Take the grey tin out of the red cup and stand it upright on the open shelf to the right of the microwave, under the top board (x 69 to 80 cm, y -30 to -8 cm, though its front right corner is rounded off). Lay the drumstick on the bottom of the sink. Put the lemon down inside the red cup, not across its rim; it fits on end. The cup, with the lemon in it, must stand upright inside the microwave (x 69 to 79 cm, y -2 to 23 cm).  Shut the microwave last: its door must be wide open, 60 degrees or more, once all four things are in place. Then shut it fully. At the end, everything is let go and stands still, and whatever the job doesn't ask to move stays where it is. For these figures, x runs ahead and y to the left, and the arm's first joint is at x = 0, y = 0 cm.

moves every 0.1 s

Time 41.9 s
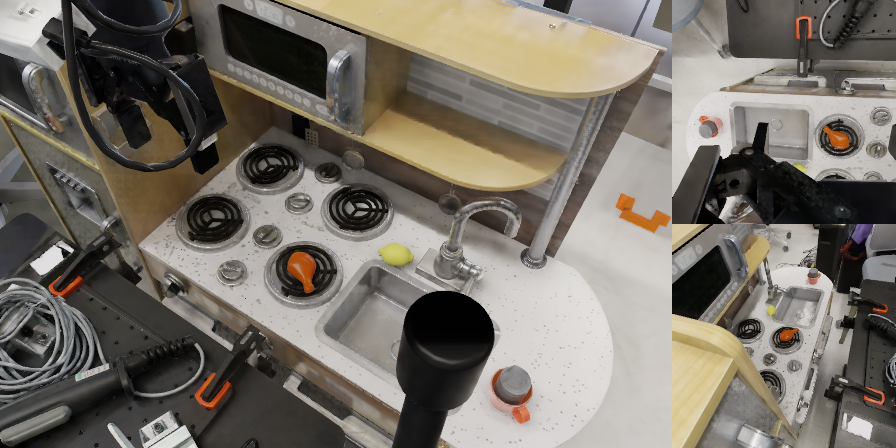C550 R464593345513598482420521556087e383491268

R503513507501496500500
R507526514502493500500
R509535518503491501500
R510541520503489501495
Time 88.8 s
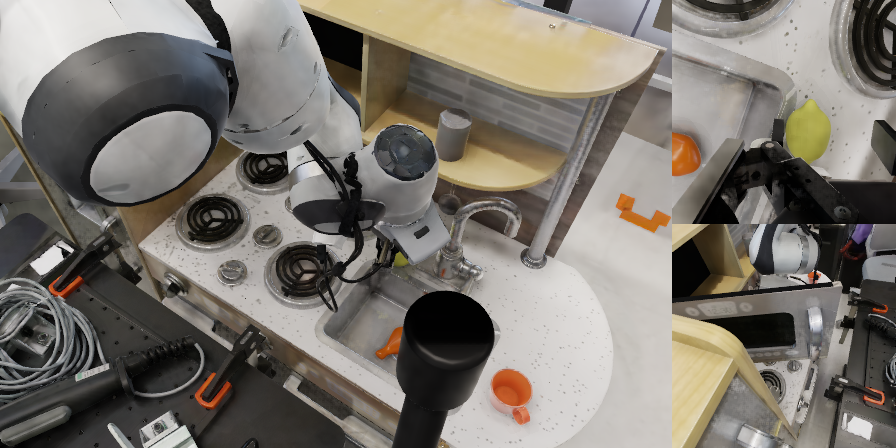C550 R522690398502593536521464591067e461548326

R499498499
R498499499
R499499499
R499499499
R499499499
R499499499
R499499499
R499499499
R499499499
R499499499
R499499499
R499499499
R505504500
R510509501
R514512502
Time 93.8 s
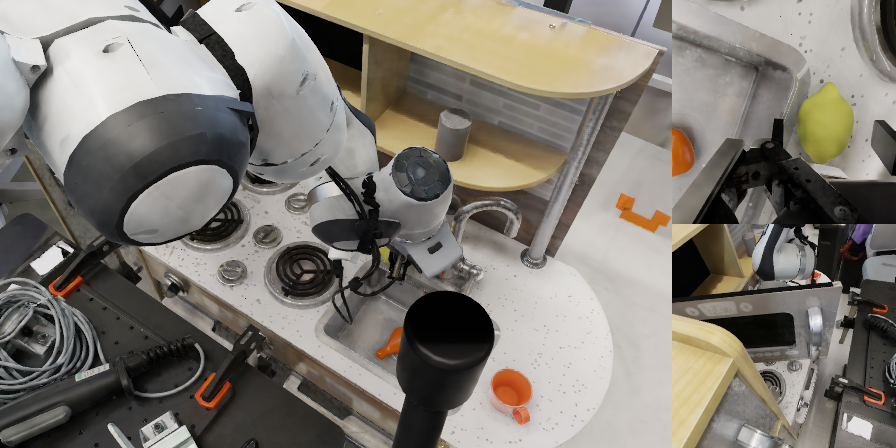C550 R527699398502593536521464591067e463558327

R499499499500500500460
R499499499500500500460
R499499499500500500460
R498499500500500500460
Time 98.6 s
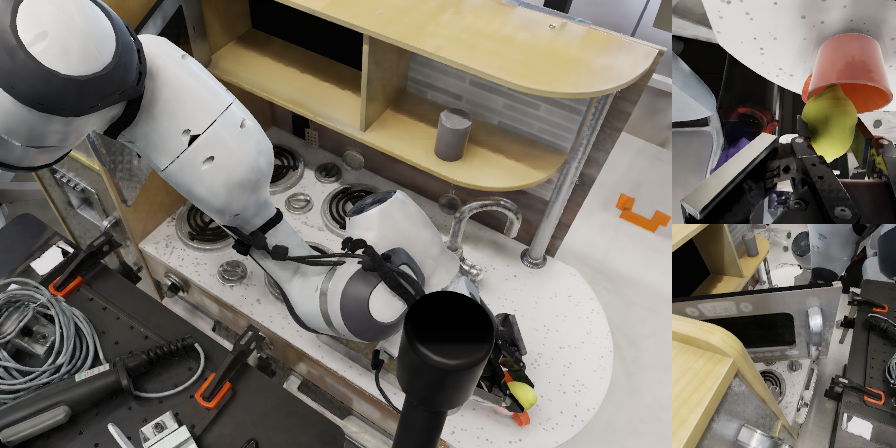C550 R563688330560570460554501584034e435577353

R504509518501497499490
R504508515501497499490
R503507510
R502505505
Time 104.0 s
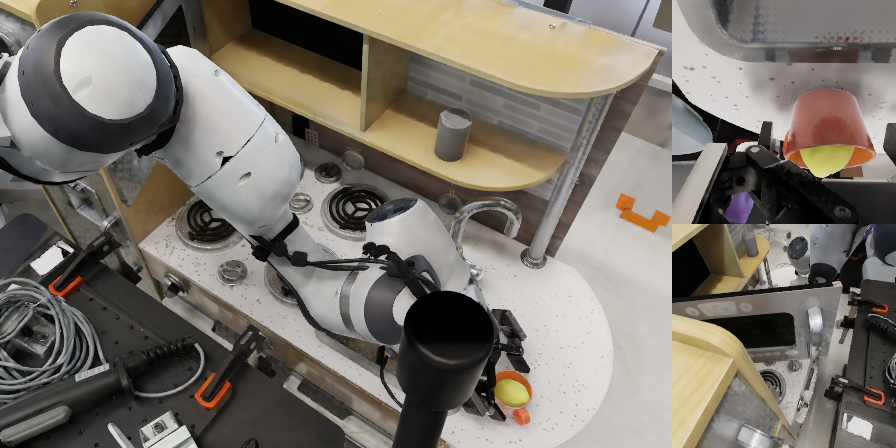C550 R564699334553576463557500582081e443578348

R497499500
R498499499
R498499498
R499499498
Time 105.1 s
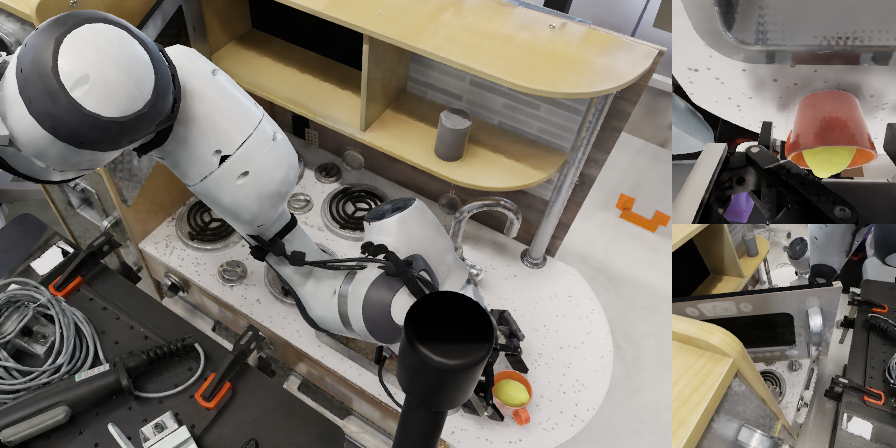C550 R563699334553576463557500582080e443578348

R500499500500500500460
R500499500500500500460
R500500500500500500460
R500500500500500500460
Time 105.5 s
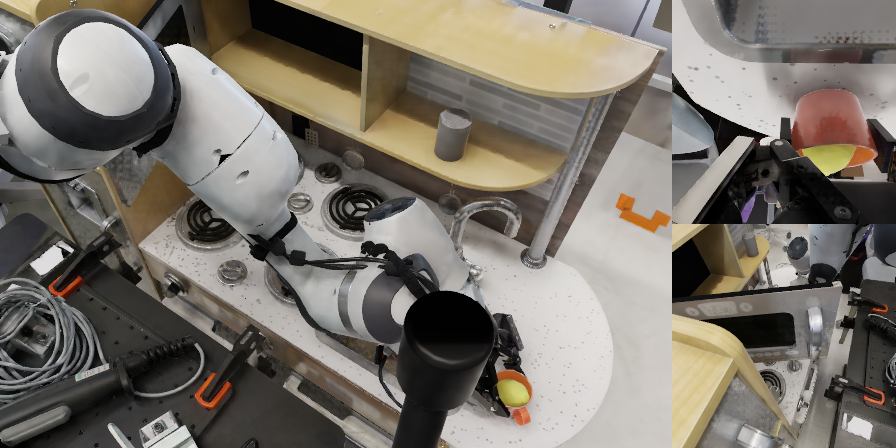C550 R564699334553576463557500582057e443578348

R500500500500500500460
R500493500500500500460
R500487500500500500460
R500469500
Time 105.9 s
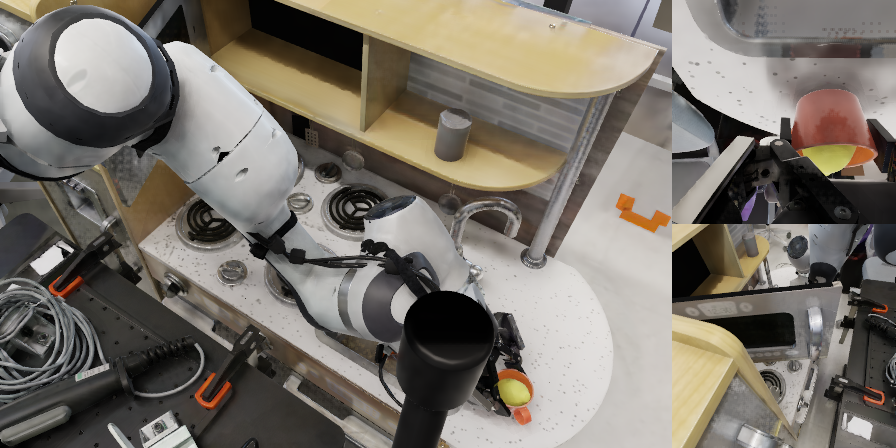C550 R564697334553576463557500582057e442576348

R499454501
R498461501
R496473500
R495488499
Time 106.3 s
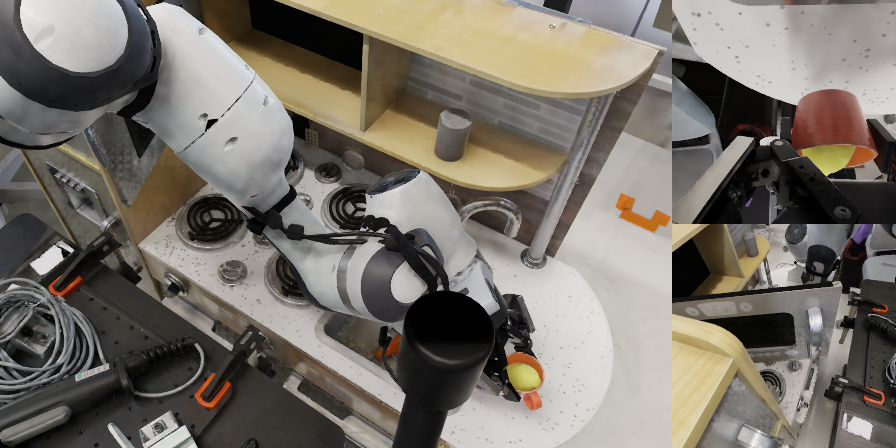C550 R564686334554576463558498582057e441569350

R496497497
R497502498
R498502500
hold
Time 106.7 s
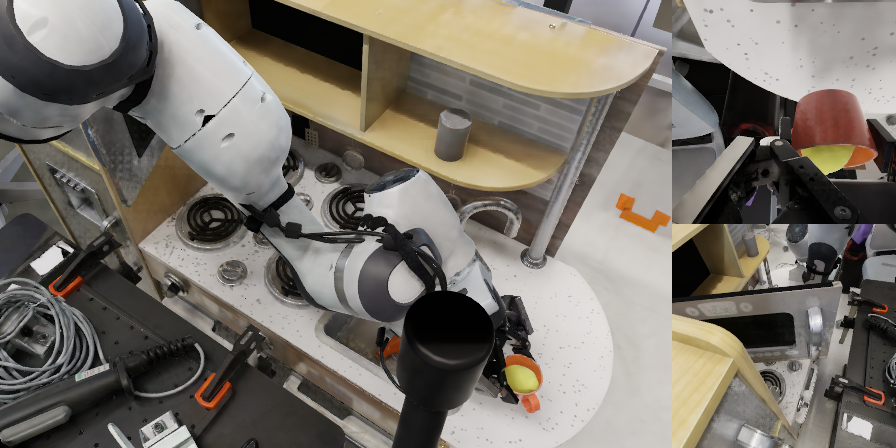C550 R563686333553576463558500582057e440568350

R500501502
R501501502
hold
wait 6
R489486509501493500490
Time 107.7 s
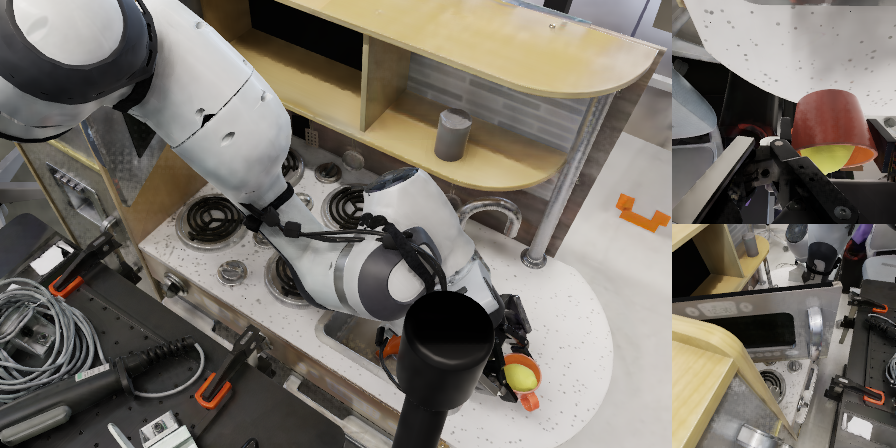C550 R563686334553576463556501583057e440567350

R477472520501487501490
R465459528501482501490
R454450531501480501490
R446447532500479502490
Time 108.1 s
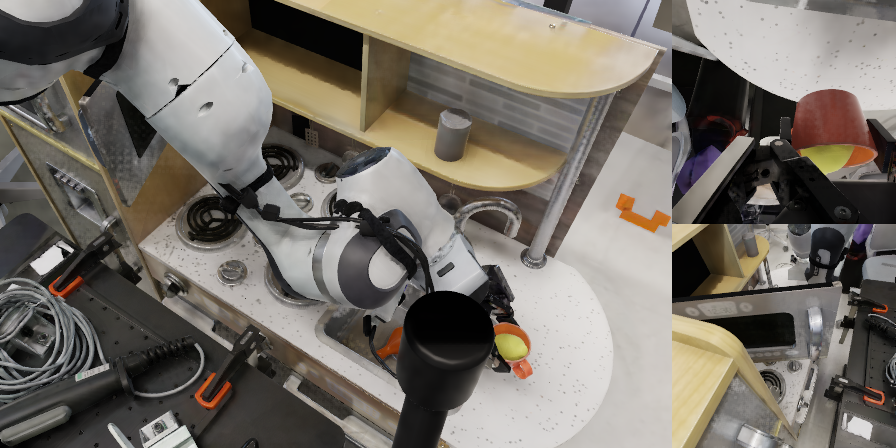C550 R558677343559577474540500591057e436557351

R443447530500478502490
R443447528500478502490
R445447525500478501490
R447448525499478501490
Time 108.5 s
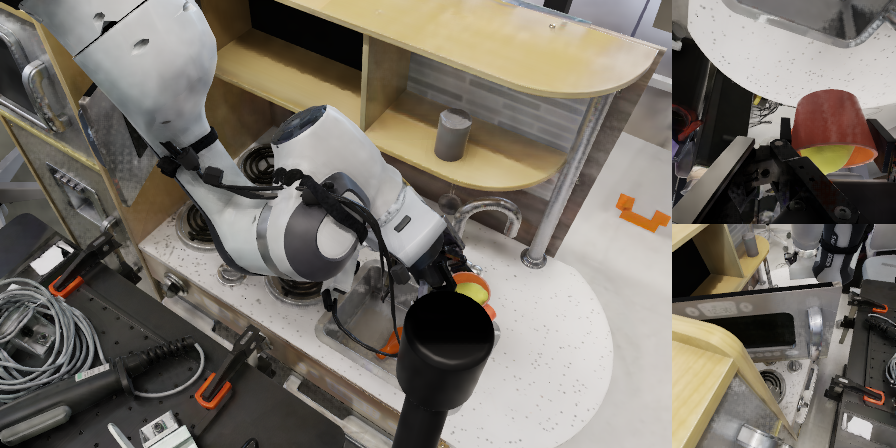C550 R543663355562578489517500598057e426541351

R447449525499477500490
R447451527499477500490
R447453528499477500490
R452458526500478500490
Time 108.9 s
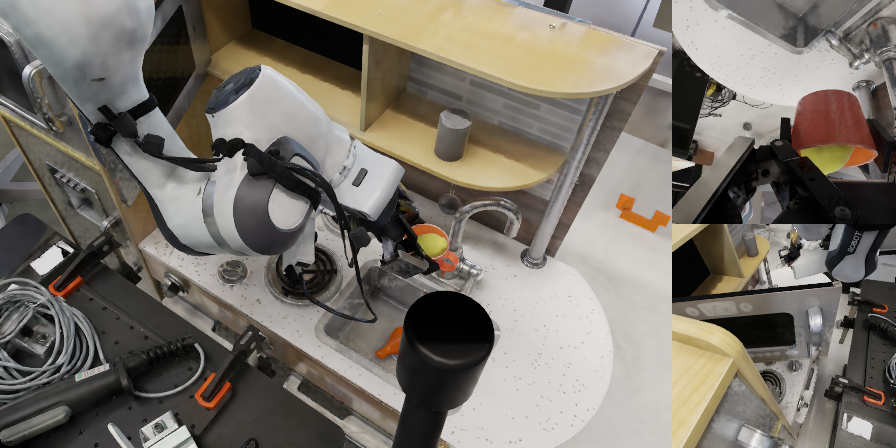C550 R529651366562578504493501600057e417527347

R456462524500480500490
R463467520500483500490
R465470519500483499490
R466472521500483499490
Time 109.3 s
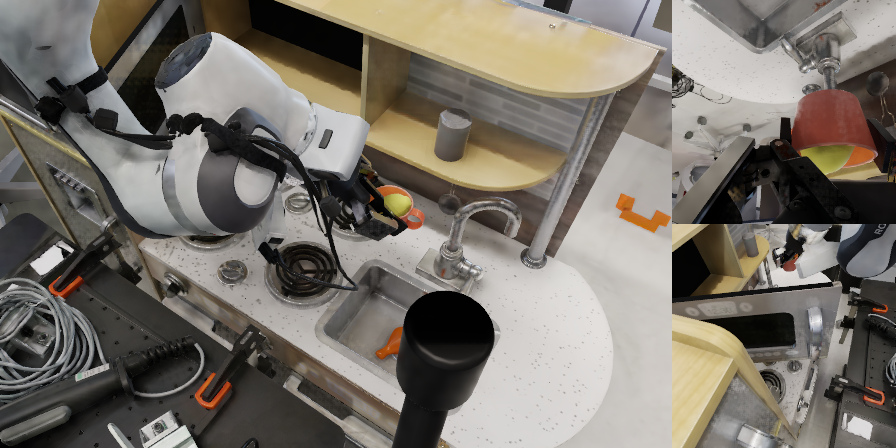C550 R518643375559579517473500596057e412518342

R467475521500483498490
R467477523500483498490
R467479525500482498490e488480483
R468480524501483498490e491481483
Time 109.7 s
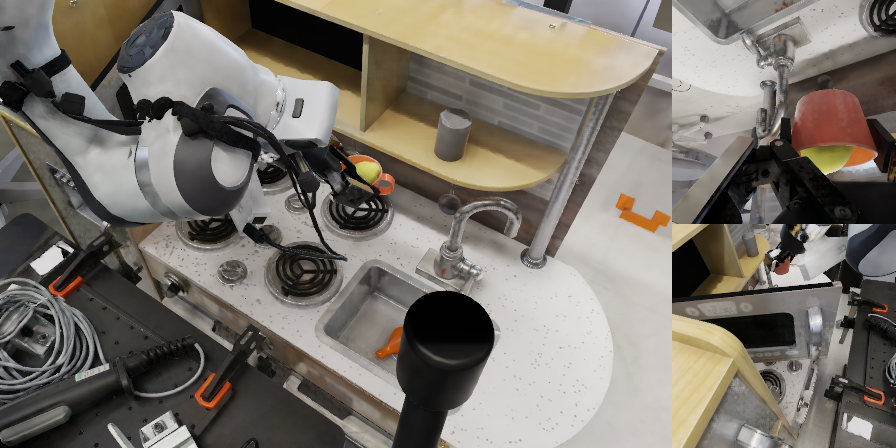C550 R508637384556578528455501589057e409513338

R468482525501483499490
R468484526501483499490
R467486527501482499490
R467488528501482499490
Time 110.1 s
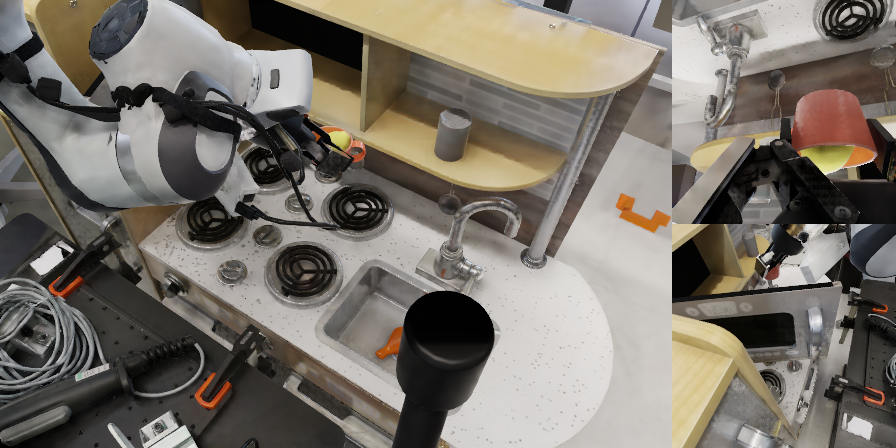C550 R498633394550578538439501579057e409509333

R467490529501482499490
R469491531501481499490
R472491530502482499490
R483494534502484499490
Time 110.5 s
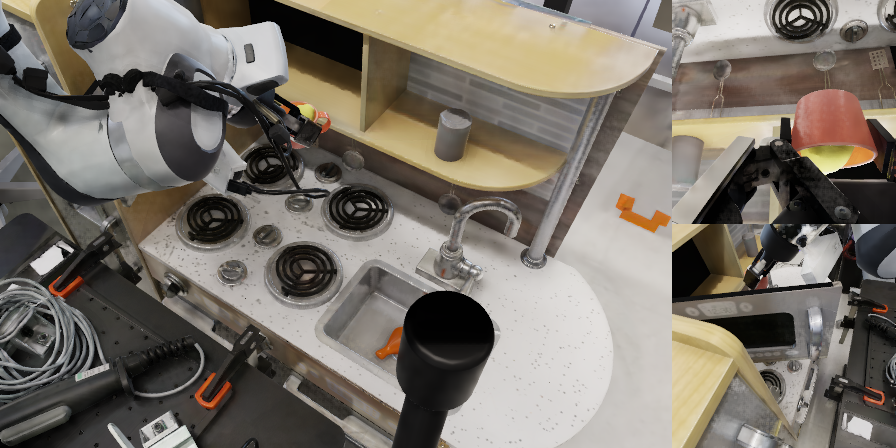C550 R487631404541577548424500565057e409507331

R493496539501486499490
R500499540501488499490
R511505541501493499490
R520511541500497499490
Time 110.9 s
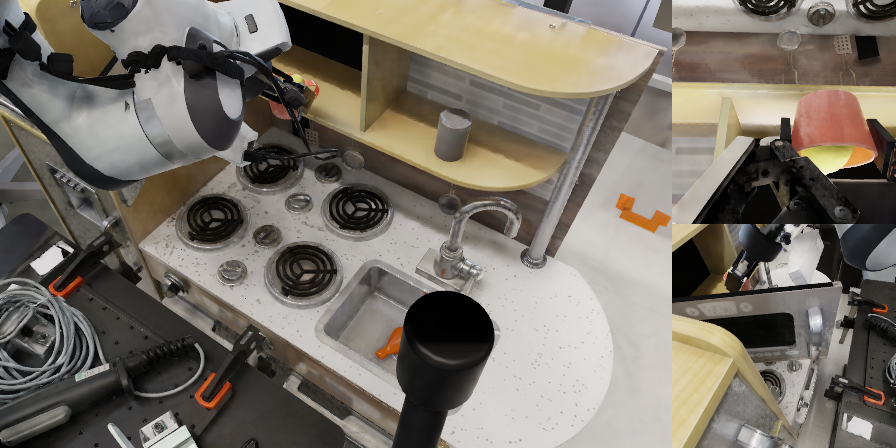C550 R485627415535576556415500553057e414508330

R525518540e528524517
R527523538e529527518
R526525534
R525525527
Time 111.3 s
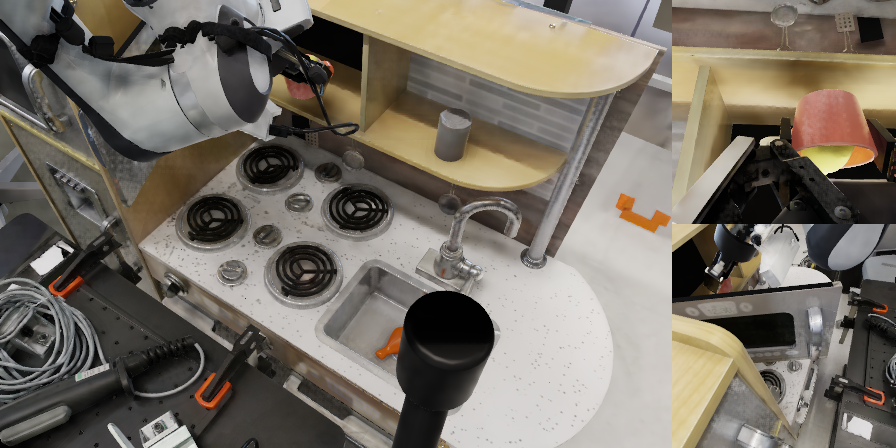C550 R490628426534575556414500552057e421511332

R519524519
R515526515
R511527512498502501490
R510528511498502502490
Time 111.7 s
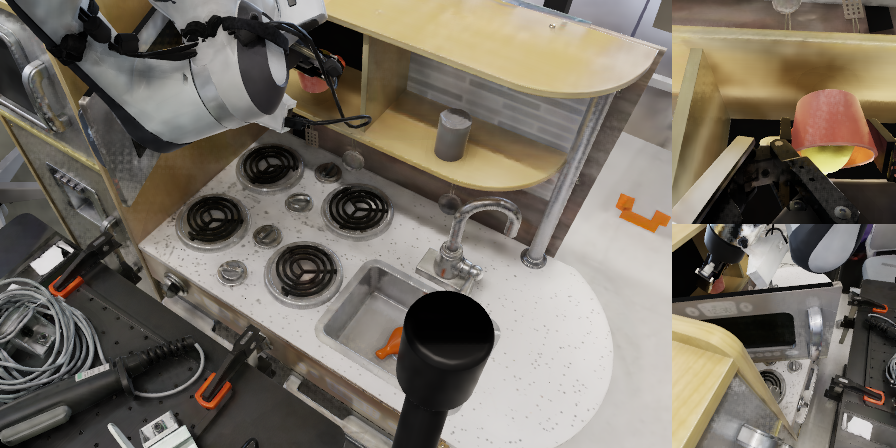C550 R494630431535575556415500552057e424514333

R509528510498502502490
R509527508498502502490
R508527507
R507527507
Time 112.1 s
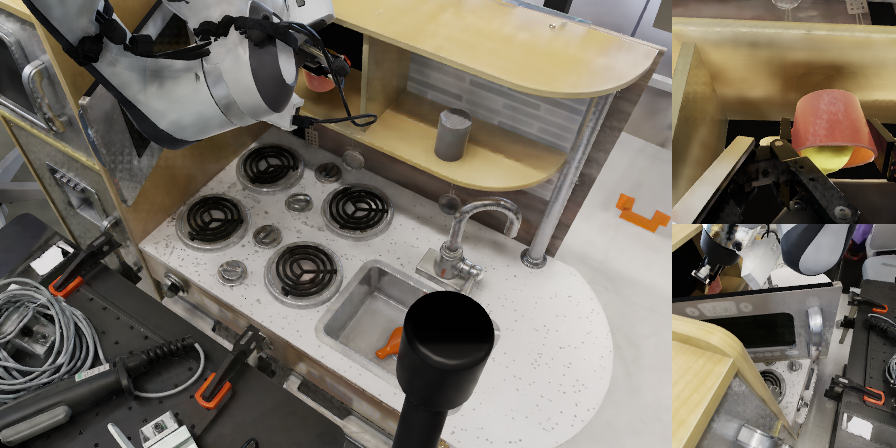C550 R496631433535575557415500552057e427517334

R506527506
R504525504
R503524502498502501490
R501523501498502501490
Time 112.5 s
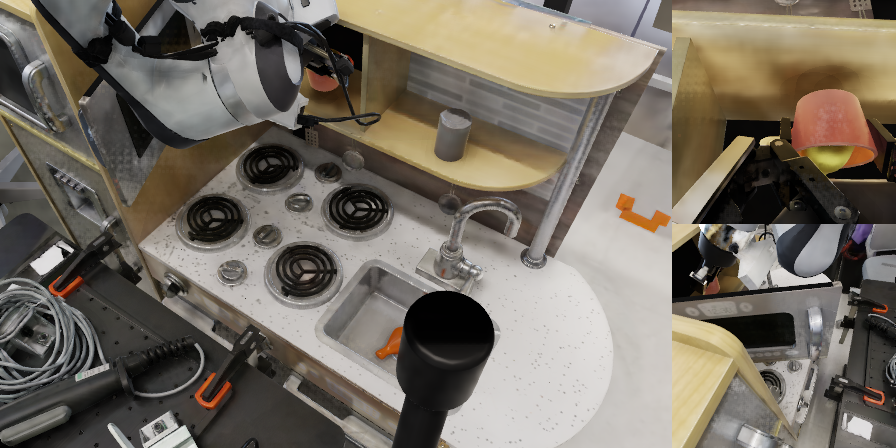C550 R497632435535575557415500552057e428518335

R501522500498502501490
R500522499498502501490
R500522499498502502490
R500519499498502501490
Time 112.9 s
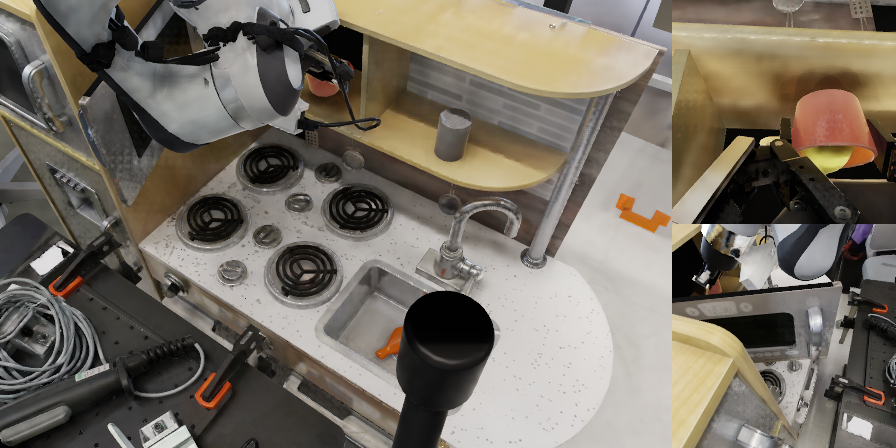C550 R497635435534576556415501552057e428519336

R501513501
R501506502
R500502501
R499502499
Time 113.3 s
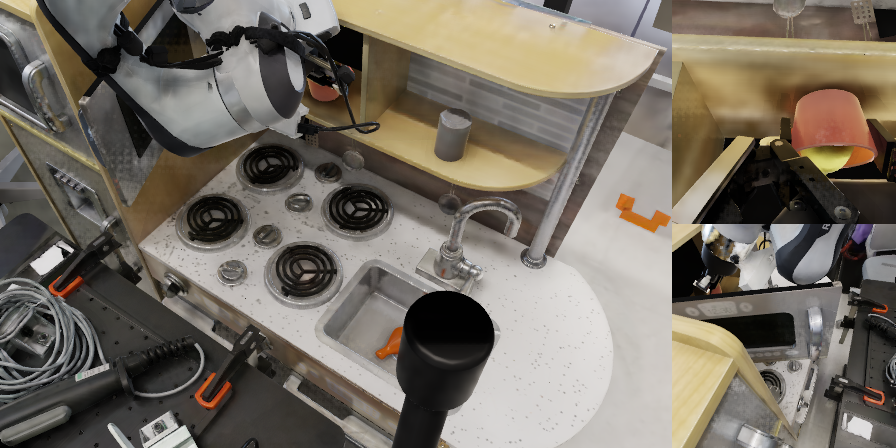C550 R497637435535576555415501553057e428521338

R499502498
R499502498
R499502498
R499502498
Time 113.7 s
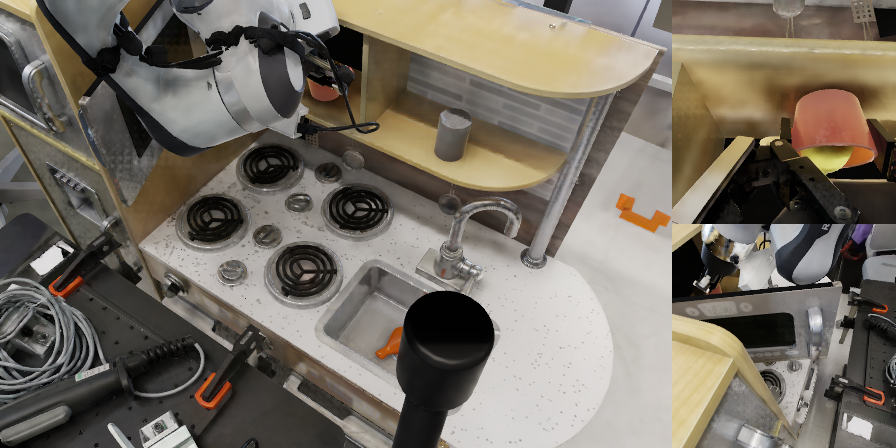C550 R497637435535576555415501553057e428521338

R499502498
R499502498500500501526
R499502498500500501526
R499502498500500501526
